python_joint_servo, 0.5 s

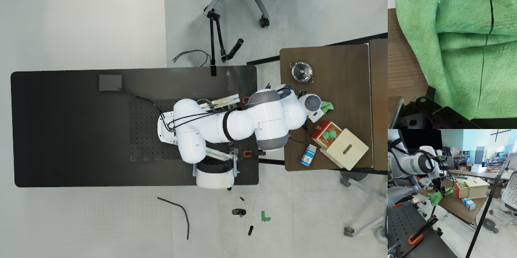R joints 11 44 0 -121 -15 172 27, 552 121 3, 10 -1 -99, 2 100 -1, 89. Camera 12 55 1991, 0 -3 -100, 100 2 0
arm.servo_j([0.188, 0.771, -0.005, -2.118, -0.263, 2.999, 0.466])
arm.gripper.move(0.089)

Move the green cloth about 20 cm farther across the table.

arm.servo_j([0.142, 0.803, 0.028, -2.076, -0.270, 2.978, 0.415])
arm.gripper.move(0.074)
